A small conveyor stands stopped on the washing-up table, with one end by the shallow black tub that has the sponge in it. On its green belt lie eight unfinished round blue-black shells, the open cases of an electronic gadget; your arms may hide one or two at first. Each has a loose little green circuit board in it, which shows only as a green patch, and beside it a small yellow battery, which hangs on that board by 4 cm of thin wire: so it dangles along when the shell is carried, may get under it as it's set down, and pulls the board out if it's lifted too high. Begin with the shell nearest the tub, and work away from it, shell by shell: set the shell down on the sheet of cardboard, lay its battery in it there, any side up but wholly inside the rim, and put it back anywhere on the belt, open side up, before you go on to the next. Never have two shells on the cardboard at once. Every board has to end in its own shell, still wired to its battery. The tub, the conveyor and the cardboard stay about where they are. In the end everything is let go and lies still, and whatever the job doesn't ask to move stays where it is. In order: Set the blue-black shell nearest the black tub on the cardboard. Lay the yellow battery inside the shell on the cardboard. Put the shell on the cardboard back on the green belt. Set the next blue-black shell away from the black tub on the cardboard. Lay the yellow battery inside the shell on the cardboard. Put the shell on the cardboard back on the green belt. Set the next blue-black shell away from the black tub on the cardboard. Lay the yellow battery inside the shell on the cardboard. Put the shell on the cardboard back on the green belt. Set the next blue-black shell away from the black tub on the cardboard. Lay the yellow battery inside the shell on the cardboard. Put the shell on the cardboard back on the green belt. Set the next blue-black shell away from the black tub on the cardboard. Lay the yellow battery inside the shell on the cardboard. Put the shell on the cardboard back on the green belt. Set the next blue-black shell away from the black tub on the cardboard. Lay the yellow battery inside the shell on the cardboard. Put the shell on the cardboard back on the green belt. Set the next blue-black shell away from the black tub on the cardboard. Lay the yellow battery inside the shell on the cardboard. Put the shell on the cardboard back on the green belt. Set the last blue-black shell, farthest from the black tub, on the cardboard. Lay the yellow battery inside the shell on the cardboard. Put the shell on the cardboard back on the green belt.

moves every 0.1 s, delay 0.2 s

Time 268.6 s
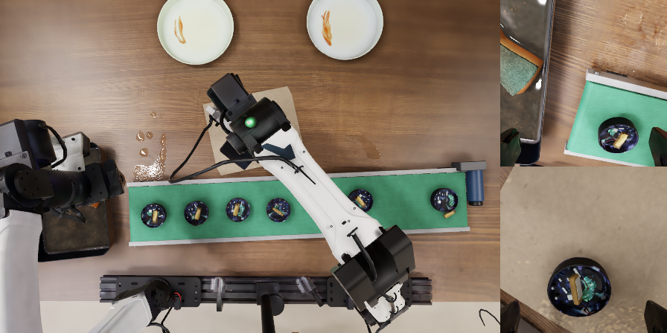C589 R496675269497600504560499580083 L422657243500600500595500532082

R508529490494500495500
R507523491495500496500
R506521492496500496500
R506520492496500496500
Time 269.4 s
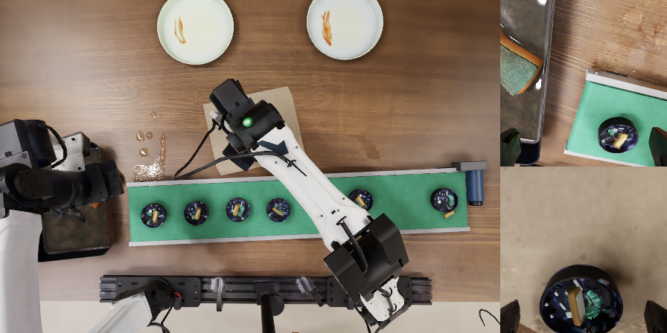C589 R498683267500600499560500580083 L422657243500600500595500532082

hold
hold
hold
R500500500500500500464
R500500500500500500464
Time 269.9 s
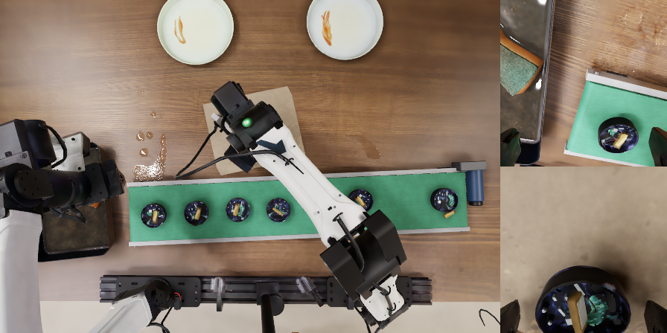C589 R498684267501600498560501580083 L422657243500600500595500532082

R500500500500500500483
R500500500500500500492
R500499500500500500492
R500500500500500500492
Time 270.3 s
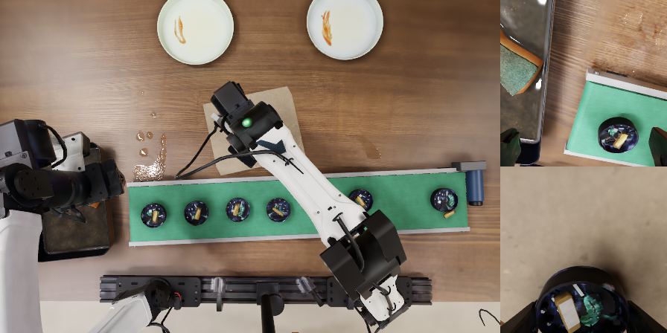C589 R498685267502600498560501580056 L422657243500600500595500532082

R506483502501501501490
R513466504503503502490
R523454501503503503490
R530443498504504503490
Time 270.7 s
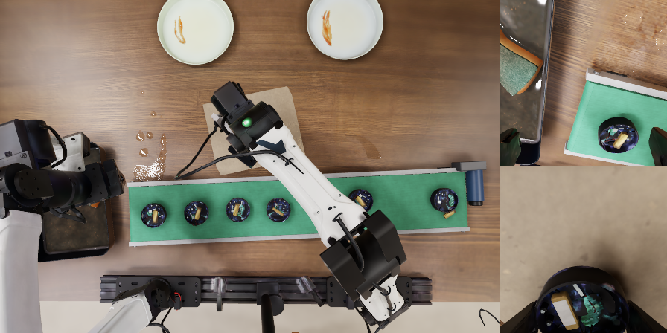C589 R499684266502600498560501580056 L422657243500600500595500532082

R539446498506505504490
R543456496506506505490
R554472489504506503490
R560482486504506502490
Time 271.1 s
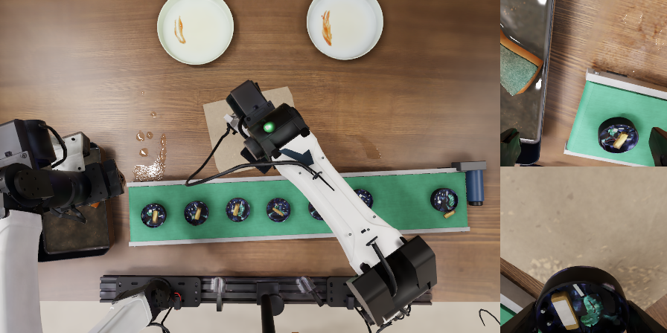C589 R508673263501600498563500578056 L422657243500600500595500532082

R570488480503507502490
R576490477503506501490
R580491475503506501490
R580492475503505501490
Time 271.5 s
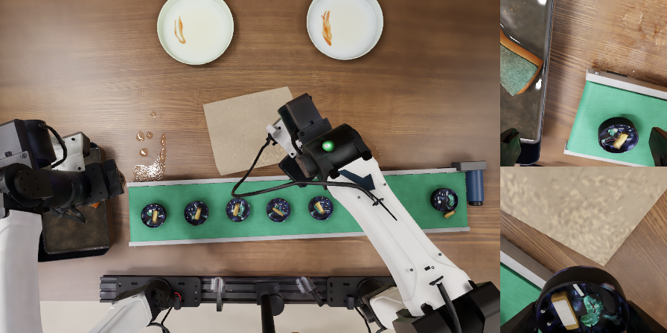C589 R529670256501600498570500572056 L422657243500600500595500532082

R580493474503504501490
R579494474503503501490
R576494473503502501490
R573494472502501500490
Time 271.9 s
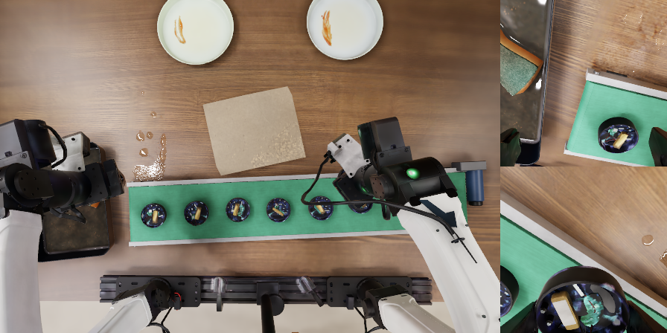C589 R560670244501600498578501562056 L422657243500600500595500532082

R562498478503499500490
R551503483503497500490
R533515489501495500490
R520524492500495501490
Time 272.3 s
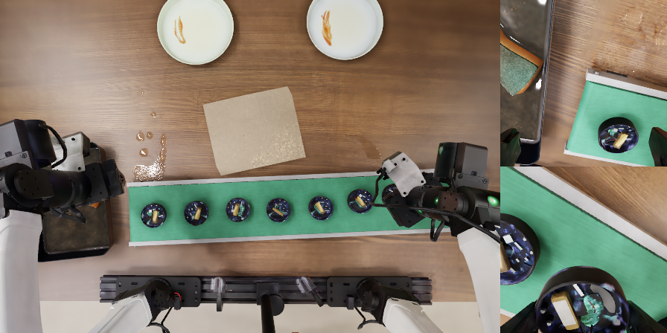C589 R580671237501600498582500557056 L422657243500600500595500532082

R506522495499495501490
R498517495498495501490
R498506499500497501490
hold
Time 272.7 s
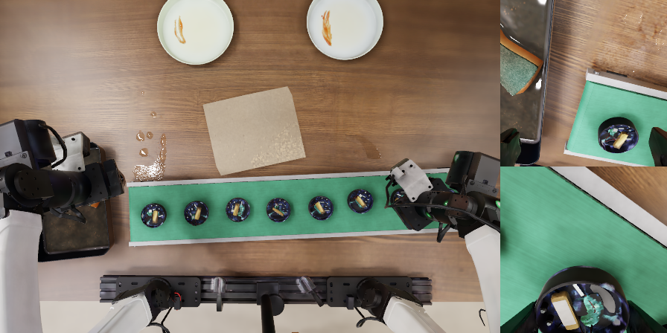C589 R586678235501600498580500560056 L422657243500600500595500532082

hold
hold
R499499500501499501528
R499499500501499501528
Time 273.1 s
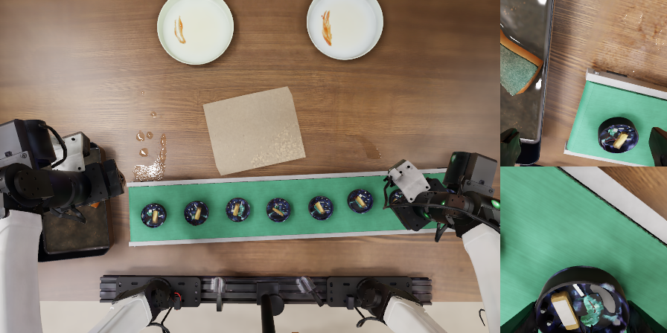C589 R586680234501600497579501561056 L422657243500600500595500532082

R500499500501500501517
hold
hold
hold
